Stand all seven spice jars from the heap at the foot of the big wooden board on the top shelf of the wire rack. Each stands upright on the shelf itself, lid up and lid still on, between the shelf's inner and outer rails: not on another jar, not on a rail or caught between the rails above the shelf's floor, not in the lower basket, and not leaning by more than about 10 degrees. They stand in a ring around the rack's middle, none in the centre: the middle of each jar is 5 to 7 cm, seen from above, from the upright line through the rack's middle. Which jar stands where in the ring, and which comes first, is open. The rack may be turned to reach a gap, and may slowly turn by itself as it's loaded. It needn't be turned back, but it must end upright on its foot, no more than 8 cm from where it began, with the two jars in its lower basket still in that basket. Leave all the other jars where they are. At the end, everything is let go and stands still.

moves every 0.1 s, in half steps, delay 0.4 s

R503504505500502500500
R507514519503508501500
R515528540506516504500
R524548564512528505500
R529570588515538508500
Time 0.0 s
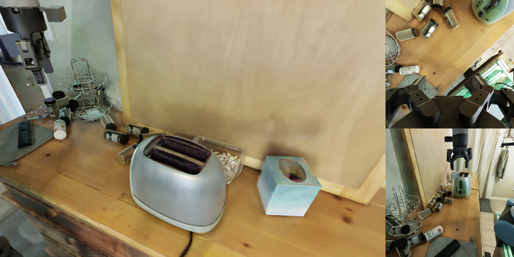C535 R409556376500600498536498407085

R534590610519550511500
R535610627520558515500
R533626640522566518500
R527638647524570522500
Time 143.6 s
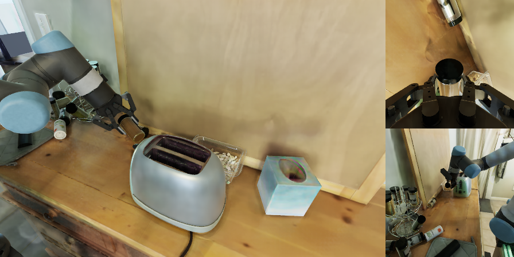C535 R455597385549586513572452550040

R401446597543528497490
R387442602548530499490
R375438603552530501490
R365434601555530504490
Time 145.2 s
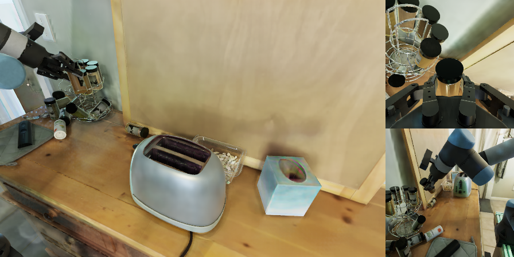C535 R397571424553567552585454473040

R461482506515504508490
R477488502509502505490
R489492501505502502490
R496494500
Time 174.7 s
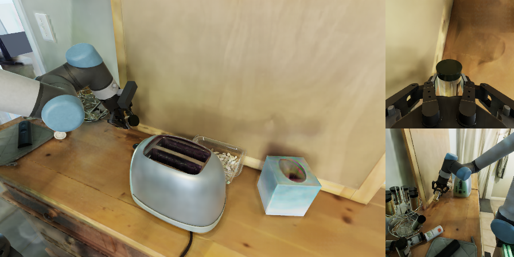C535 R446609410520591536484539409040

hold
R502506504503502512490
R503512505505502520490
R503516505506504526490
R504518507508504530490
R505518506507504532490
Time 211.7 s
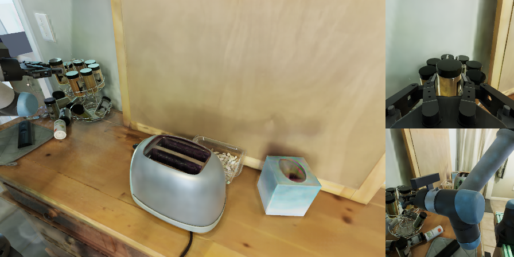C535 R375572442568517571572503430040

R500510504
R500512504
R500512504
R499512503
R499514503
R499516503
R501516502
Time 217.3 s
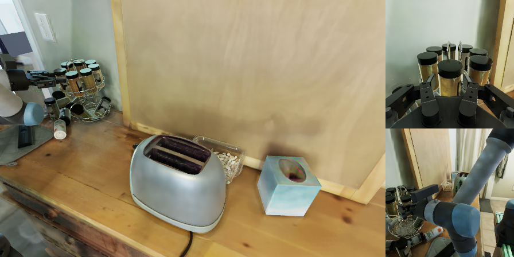C535 R375581443568517571572503430051

R470494466
R470494466
R478496473
R479498475
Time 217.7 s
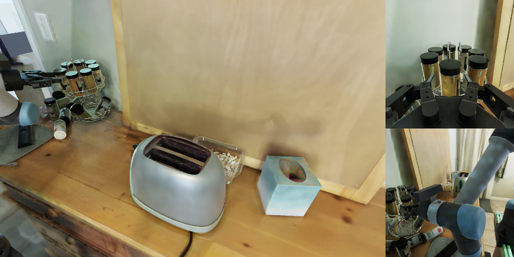C535 R372581441568517571572504430051

R481498476
R482498477
R482498477
R482498477
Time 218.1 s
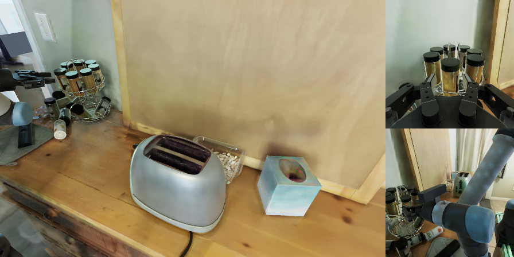C535 R368579437568517571572504430051

R483498479
R486498480
R487490482500500500534
R487482482500500500534
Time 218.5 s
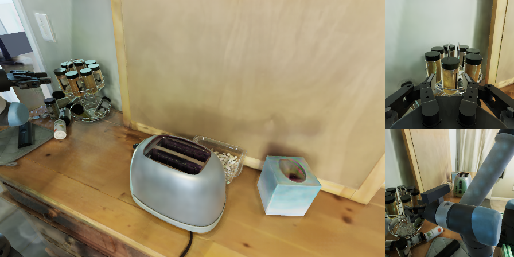C535 R366579434568517571572504430051

R491472486500500500534
R493466490500500500534
R496472493500500500521
R498480496500500500507
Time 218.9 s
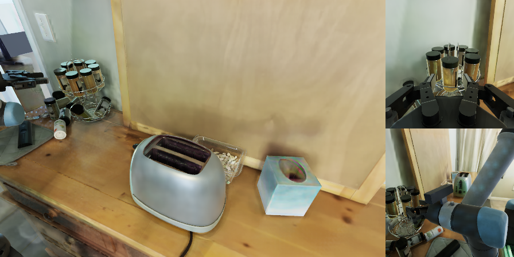C535 R364578432568517571572504430051

R499488498
R499494498
hold
hold
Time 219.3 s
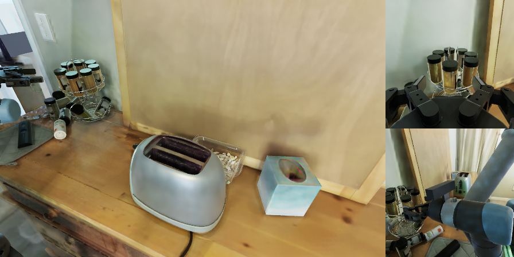C535 R364574431568517571572504430085

hold
hold
hold
hold
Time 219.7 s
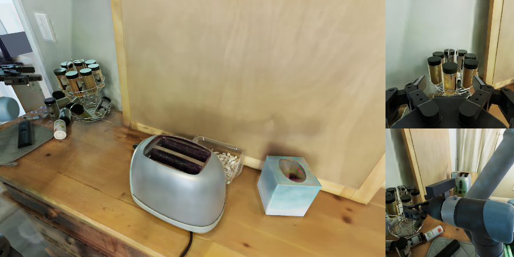C535 R363573431568517571572504430085

hold
hold
hold
hold
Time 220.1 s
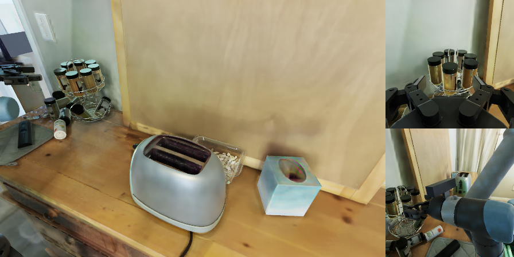C535 R363573431568517571572504430085

hold
hold
hold
hold
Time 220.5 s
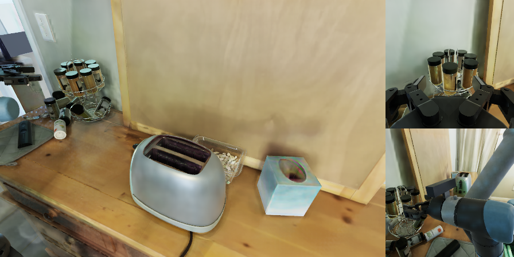C535 R363573431568517571572504430085

hold
hold
hold
hold
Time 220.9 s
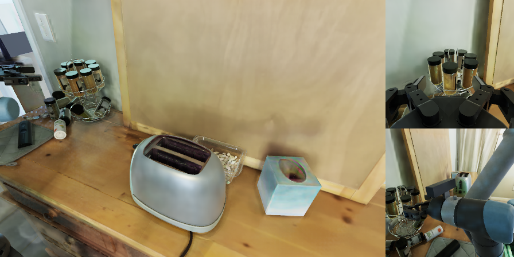C535 R363574431568517571572504430085

done
